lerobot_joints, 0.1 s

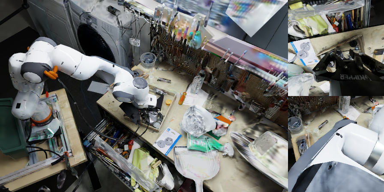R joints -27 16 1 -116 3 132 -45, 537 -251 78, 0 3 -100, -29 96 3, 56. Camera 305 -857 1227, 22 53 -82, 92 -39 0
{"j1.pos": -26.7, "j2.pos": 15.8, "j3.pos": 1.1, "j4.pos": -116.0, "j5.pos": 2.6, "j6.pos": 132.5, "j7.pos": -44.9, "grip.pos": 64}

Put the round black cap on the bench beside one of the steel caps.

{"j1.pos": -27.0, "j2.pos": 10.9, "j3.pos": 3.2, "j4.pos": -121.5, "j5.pos": 2.6, "j6.pos": 131.8, "j7.pos": -55.7, "grip.pos": 63}
